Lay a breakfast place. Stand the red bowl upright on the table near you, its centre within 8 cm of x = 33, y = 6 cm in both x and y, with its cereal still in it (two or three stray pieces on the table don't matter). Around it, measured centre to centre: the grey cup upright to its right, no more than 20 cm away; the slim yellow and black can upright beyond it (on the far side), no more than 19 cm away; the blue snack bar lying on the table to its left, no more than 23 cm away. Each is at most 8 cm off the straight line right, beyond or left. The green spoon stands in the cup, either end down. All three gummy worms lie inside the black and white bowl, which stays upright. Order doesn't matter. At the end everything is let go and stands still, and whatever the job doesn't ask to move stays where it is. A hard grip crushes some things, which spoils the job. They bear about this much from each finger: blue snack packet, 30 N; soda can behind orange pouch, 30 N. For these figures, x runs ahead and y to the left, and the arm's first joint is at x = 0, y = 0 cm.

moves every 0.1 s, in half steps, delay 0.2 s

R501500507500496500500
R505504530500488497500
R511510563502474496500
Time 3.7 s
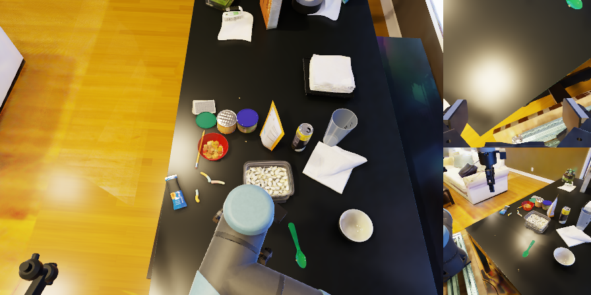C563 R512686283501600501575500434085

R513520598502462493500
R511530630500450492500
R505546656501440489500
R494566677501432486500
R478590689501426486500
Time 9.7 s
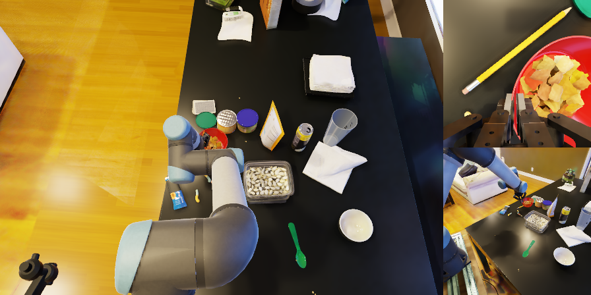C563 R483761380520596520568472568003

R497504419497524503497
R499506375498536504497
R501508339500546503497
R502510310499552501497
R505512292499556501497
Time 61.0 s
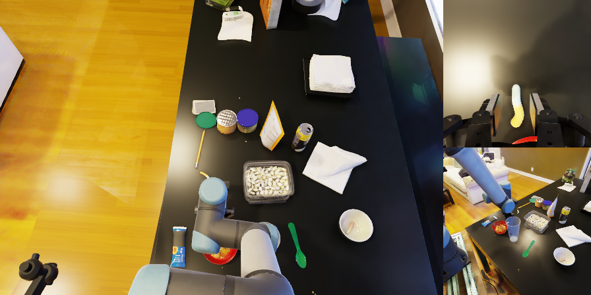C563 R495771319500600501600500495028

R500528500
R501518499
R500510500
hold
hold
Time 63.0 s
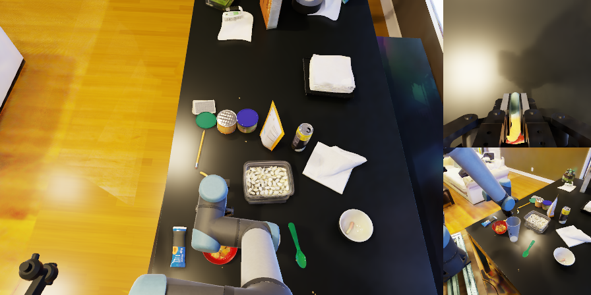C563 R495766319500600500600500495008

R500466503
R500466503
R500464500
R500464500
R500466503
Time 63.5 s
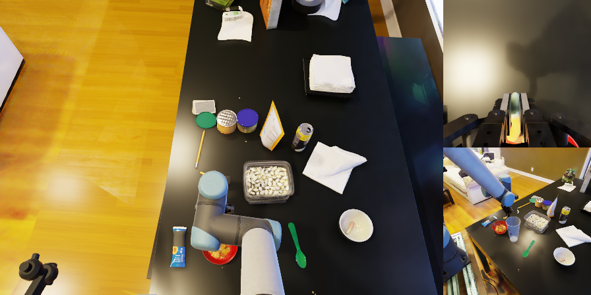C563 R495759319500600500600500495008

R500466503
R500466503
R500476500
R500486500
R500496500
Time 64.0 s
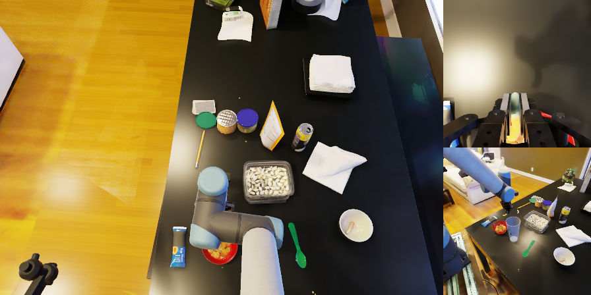C563 R495753319500600500600500495008

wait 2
R511498506500504500492
R541498519500520500492
R590500538500542500492
R642500550500566500492
R690502553500584500492
R730504547500598500492
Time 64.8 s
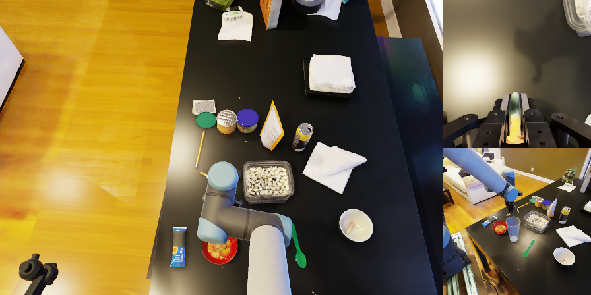C563 R505752324500600500598500479008

R760508530500608500492
R779510506499614501492
R787510477499616501492
R783510448499614501492
R768512427500608500492
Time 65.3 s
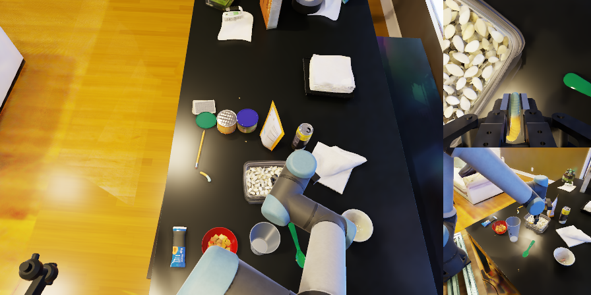C563 R559752331500600500553500415008

R736514413500596500492
R696512413500580500492
R646510423499562501492
R591506448499540501492
R540506475499518501492
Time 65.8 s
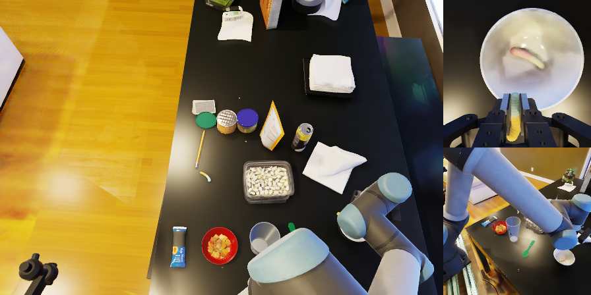C563 R613754314500600501481501402008

R510504493
hold
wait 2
R501512499
R501522499
R500532500
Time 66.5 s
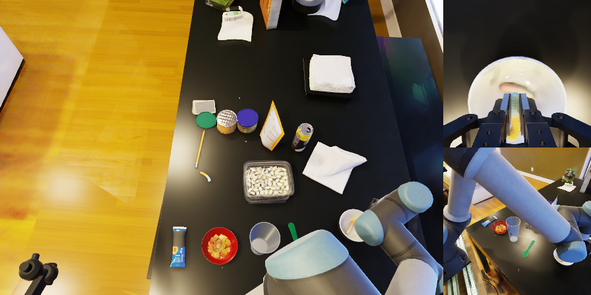C563 R621755310500600500469500405008

R499534499
R499534499
R499532499
R499534499
R497534497
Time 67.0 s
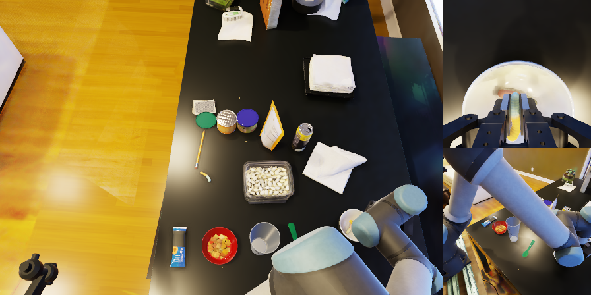C563 R621762310500600500469500405008

R497534497
R499534499
R499522499500500500521
R499512499500500500521
R497490497500500500521
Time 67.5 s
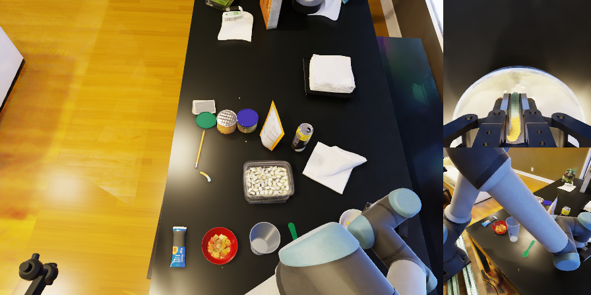C563 R621768310500600500469500405008

R499478499500500500511
R499468499
R500468500
R500468500
R501466501
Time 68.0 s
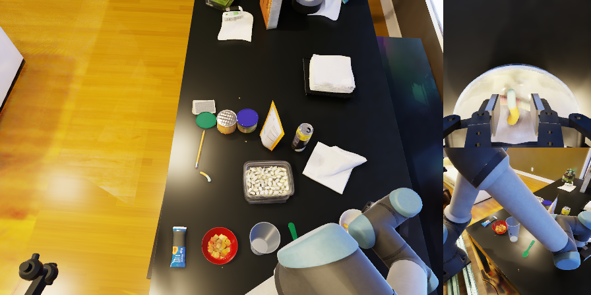C563 R621766310499600500469500405029

R501464501
R501464501
R501464501501500499540
R501464501501500499540
R501474501500500497540
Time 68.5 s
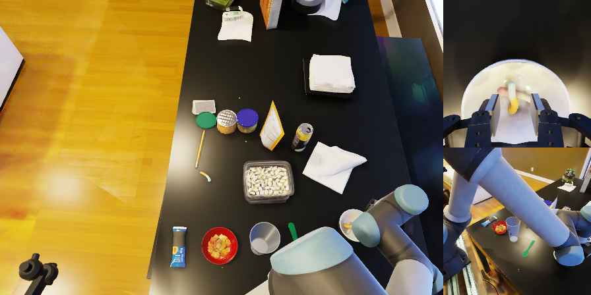C563 R621759309499600500469500405029

R501486501499500499532
R501496501500500500520
R500496500500500500509
hold
hold
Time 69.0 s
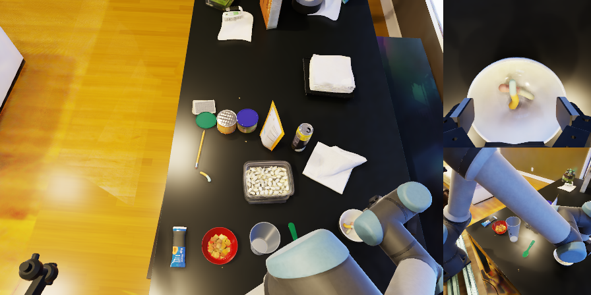C563 R621756310500600499468499405074

hold
hold
R501496513
R500490548500502500500
R497482599500506500500
R486474649500510500500
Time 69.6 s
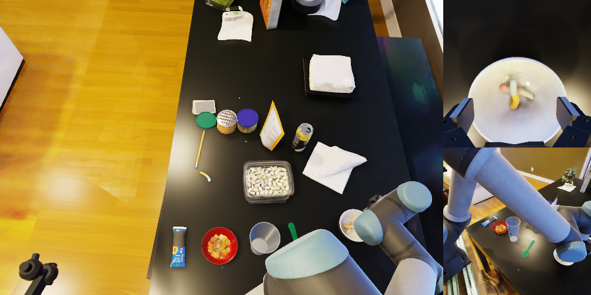C563 R621755311500600500468500405074

R468468687500512500500
R444462714500514500500
R419460725500514500500
R394458723500514500500
R372462708500514500500
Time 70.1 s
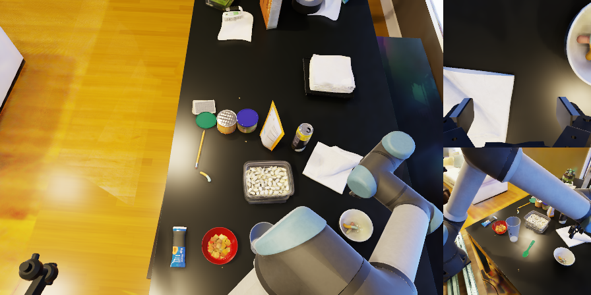C563 R615748348501600500461500408074

R362466682499514501500
R367472648499512501500
R390480609499510501500
R425490567
R466500528
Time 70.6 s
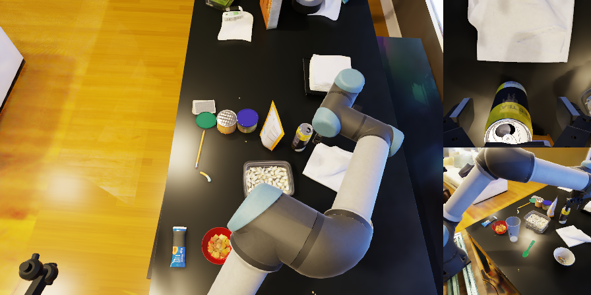C563 R587738390500600500452500413074

R491504508
R500506500
R500506500
R500506500
R500504500
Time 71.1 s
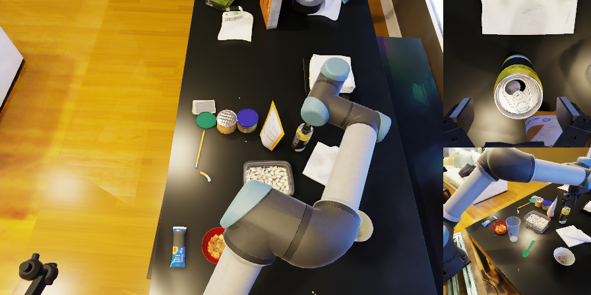C563 R581737396500600500450500413074

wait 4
R496512498
R495522497
R495532497
R496532498
R497532500
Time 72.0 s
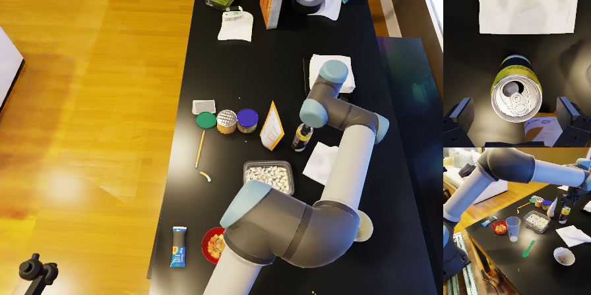C563 R580740395500600500450500413074

R497532500
R500532500
R499534499
R497532500
R497530500
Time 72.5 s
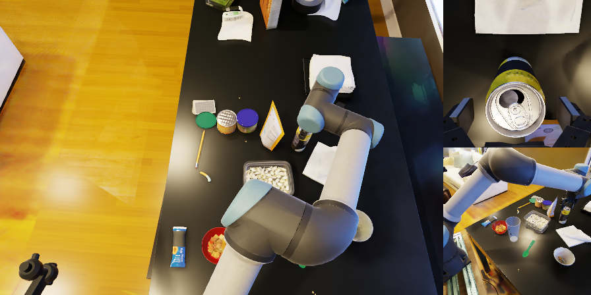C563 R580746395500600500450500413074

R499522501
R500512500
R499506499
R499502499500500500479
R499502499500500500479
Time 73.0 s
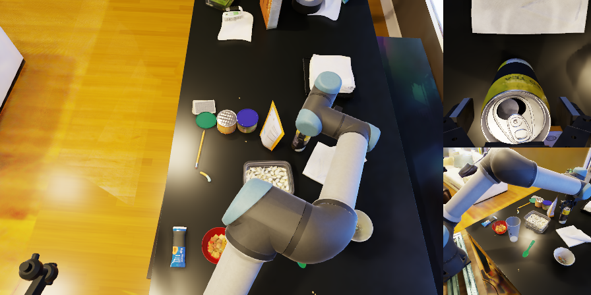C563 R580751395500600500450500413074

R500498500500500500480
R500498500500500500495
R500488500
R500480500
R500470500
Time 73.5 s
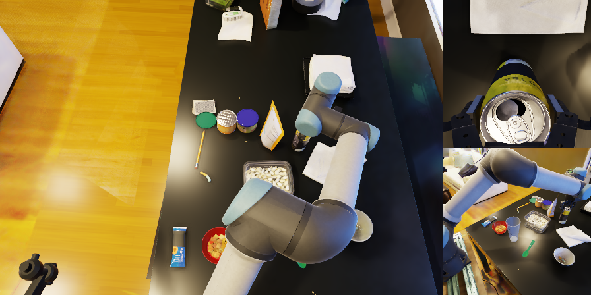C563 R580751395500600499450499413054

R501466501
R501464504
R501464504
R501464501
R501462501
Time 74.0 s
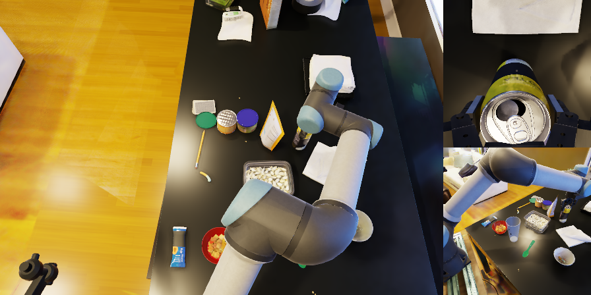C563 R580747395500600499450499414054

R501472501
R500482503
R501490501
R501490501
R501490501
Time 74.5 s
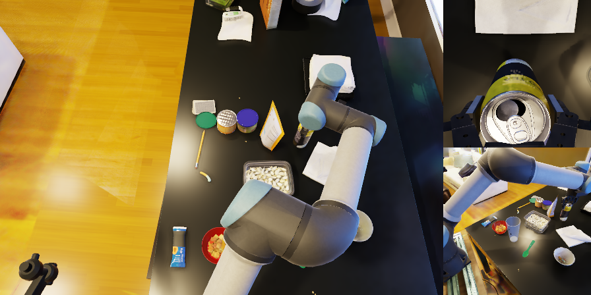C563 R580743395500600499450499414054

R501490501
R501492501
R500496500
hold
hold
R495488494
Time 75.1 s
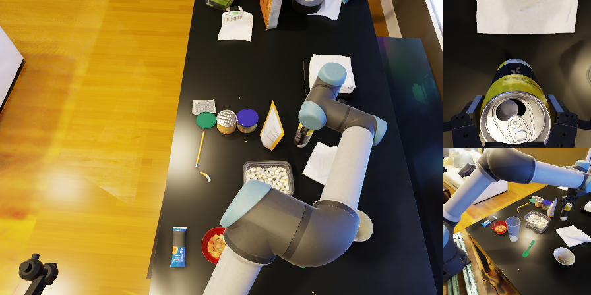C563 R580741395500600499450500414054

R480454472
R458408441
R436372407
R417356381
R407358360
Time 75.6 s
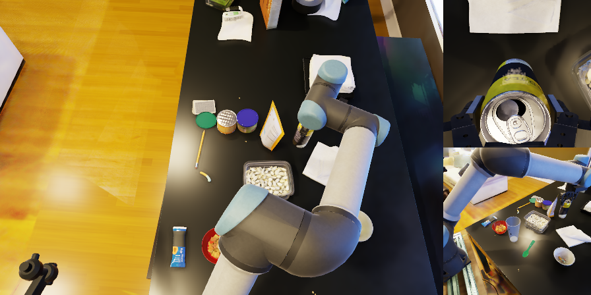C563 R575731389500600500450500413054

R403372353
R410398360
R426426384
R451458421
R477484462
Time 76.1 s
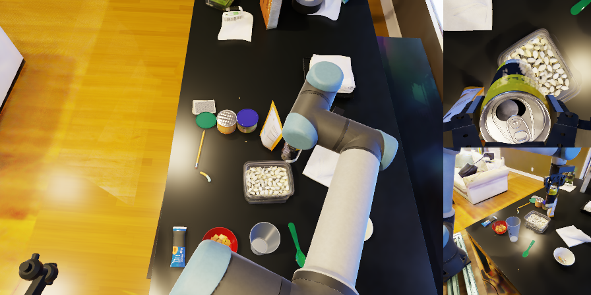C563 R556702359500600500450500413054

R493500490
R497506500
R497506500
R499506499
R499506499
R500504500
hold
R485514498
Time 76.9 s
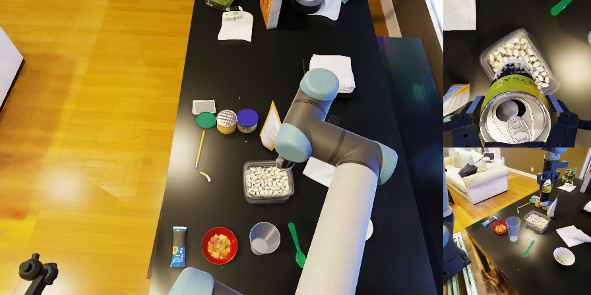C563 R552698351500600500450500413054

R444544491
R388584477
R340618456
R314634430
R310636407
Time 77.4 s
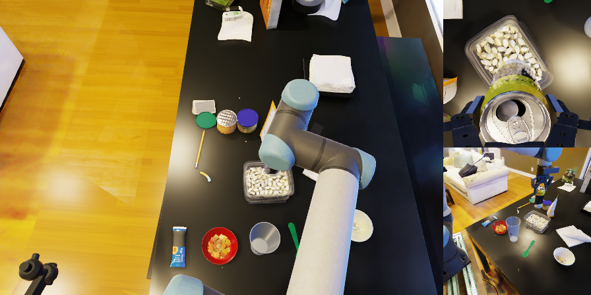C563 R539709349500600499450499414054

R327622394
R364598399
R415560429
R462526467
R491504492
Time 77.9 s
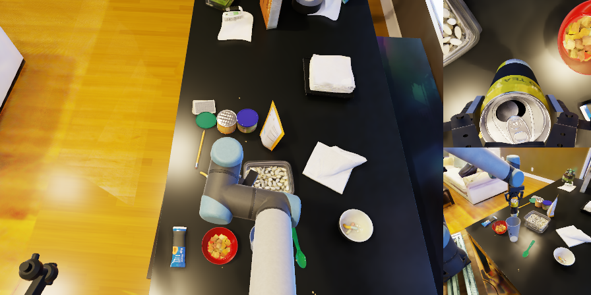C563 R504735330500600499450499413054

hold
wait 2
R500508500
R500518500
R500528500
R500530500
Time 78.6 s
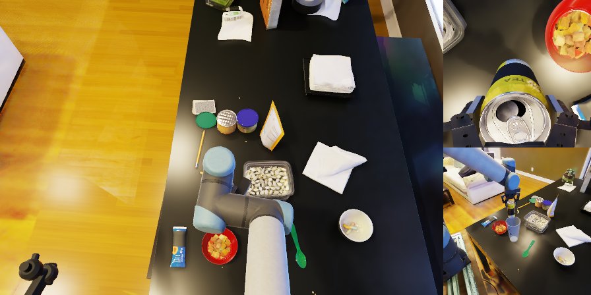C563 R499739326500600500450500413054

R500530500
R500530500
R499532499
R499532499
R499532499
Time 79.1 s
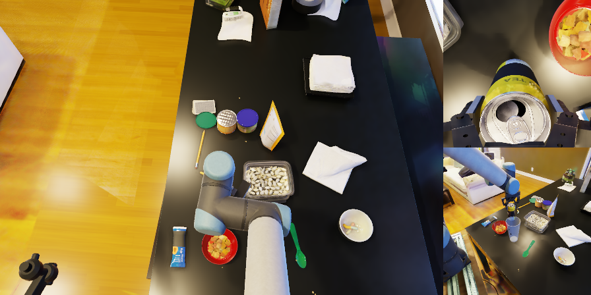C563 R499745326500600500450500413054

R500530500
R500522500
R499514499
R499506499500500500520
R500504497500500500520
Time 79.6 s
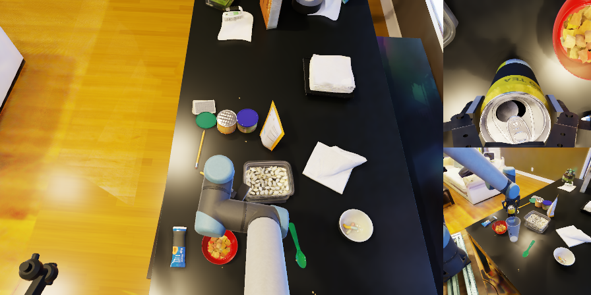C563 R499750326500600500450500413054

R501502499500500500519
R500502500500500500507
R500490500
R500478500
R500468500
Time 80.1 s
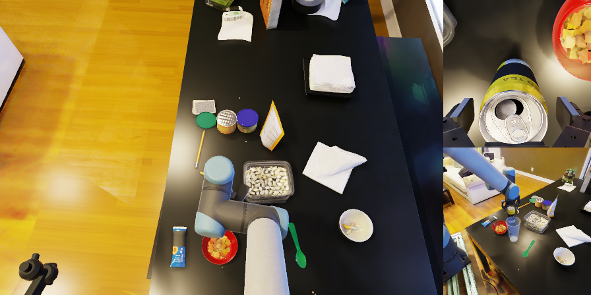C563 R499750326500600500450500414074

R501466501
R501466501
R500464503
R500464503
R501464504
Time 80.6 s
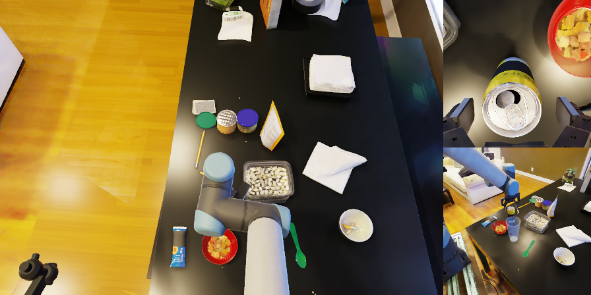C563 R499745325500600500450500414074

R503464503
R501464504
R501464501
R500464503
R501464501
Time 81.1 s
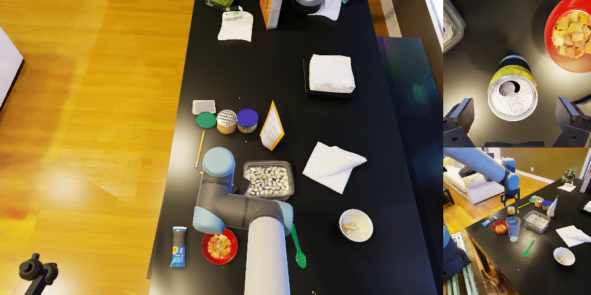C563 R499738326500600500450500414074

R501464504
R501464501
R500464503
R501462501500500500460
R501462504500500500460
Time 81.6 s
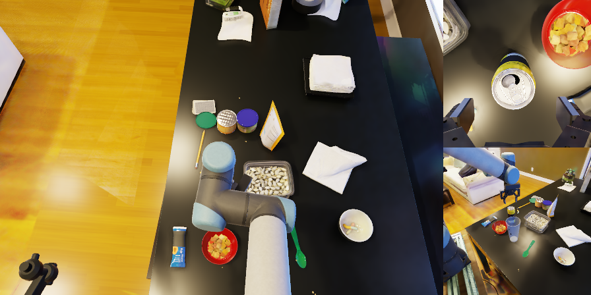C563 R499731326500600500450500414074

R501474501500500500460
R500488503503500500472
R501496501503500500487
R501496501
R500496500
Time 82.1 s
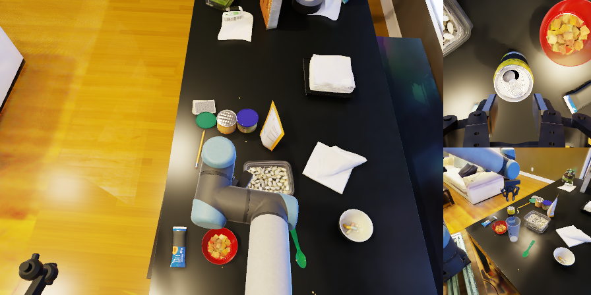C563 R499726326500600500450500414031

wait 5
R498508513
R493530544500506500500
R484566587500512500500
R471604620500518500500
R460636635499520499500
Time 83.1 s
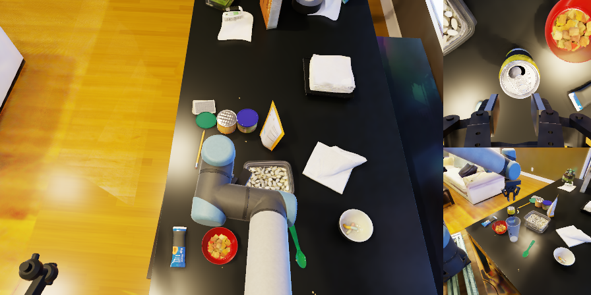C563 R499727328500600500449500414030

R452656632497522500500
R448660613499520501500
R454642584500516500500
R467598551500510500500
R485548522
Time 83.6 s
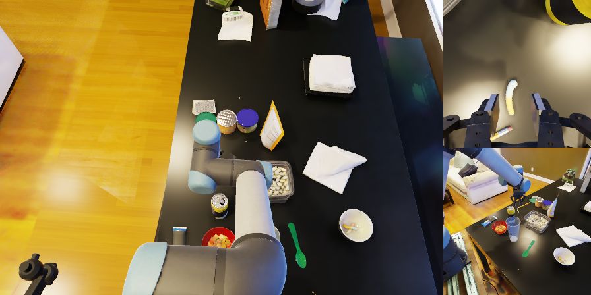C563 R490755356500600500437500423030

R495516507
R500504500
R500504500
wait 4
R499510501
R497520503500496500500
R497526503
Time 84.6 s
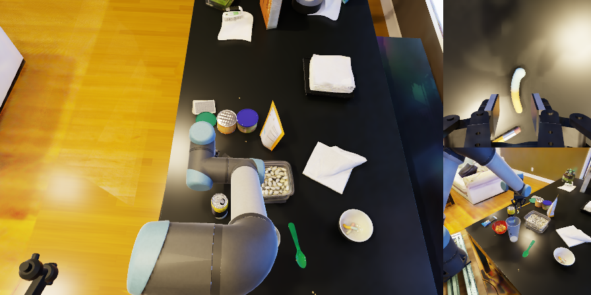C563 R486767362500600500433500426030

R499526501
R499526501500498500500
R499526501
R499528499
R500526500
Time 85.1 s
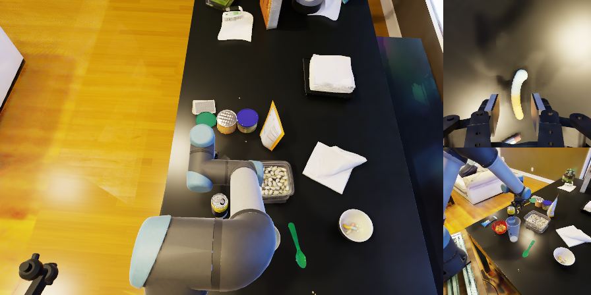C563 R486773363500600500435500424030

R499518499
R500508500
hold
R500502500
hold
